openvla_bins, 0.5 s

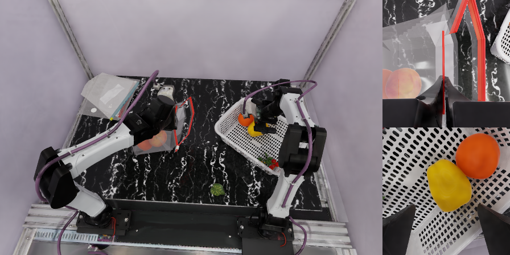R 309 -23 1034, -33 32 89, 0 -94 34, 87. L -70 -30 915, 27 -32 91, 96 8 -26, 2. Camera 967, 0 -55 -83

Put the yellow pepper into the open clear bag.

138 127 132 131 136 121 255 128 128 128 128 128 128 0
